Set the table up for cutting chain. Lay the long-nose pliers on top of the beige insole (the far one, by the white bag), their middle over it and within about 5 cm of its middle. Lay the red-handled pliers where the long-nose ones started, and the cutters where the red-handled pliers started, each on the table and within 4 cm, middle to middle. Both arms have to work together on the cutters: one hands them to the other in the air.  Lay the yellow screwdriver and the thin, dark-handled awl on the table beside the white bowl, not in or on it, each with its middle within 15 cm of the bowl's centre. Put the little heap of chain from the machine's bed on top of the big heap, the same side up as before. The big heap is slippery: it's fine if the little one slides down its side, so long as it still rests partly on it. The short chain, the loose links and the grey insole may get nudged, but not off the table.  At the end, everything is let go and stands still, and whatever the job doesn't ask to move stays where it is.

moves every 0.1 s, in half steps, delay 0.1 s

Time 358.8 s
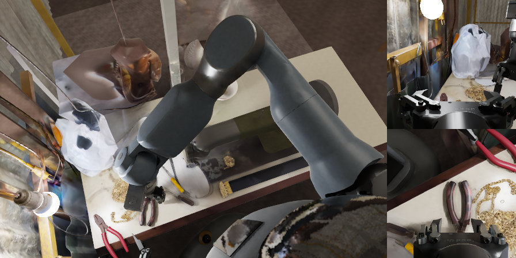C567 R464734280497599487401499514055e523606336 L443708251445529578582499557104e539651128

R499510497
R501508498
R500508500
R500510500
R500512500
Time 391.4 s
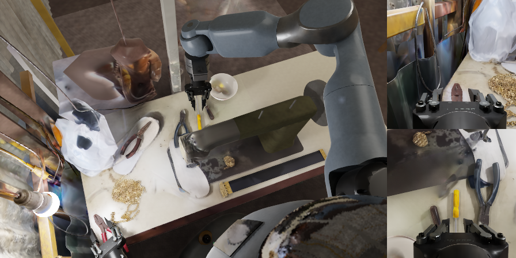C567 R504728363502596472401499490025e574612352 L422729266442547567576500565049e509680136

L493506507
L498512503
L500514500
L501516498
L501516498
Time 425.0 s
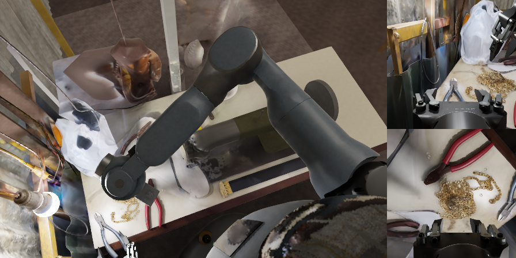C567 R441719291472595514453499412051e524617338 L434723254443536574579499561073e515661123

done
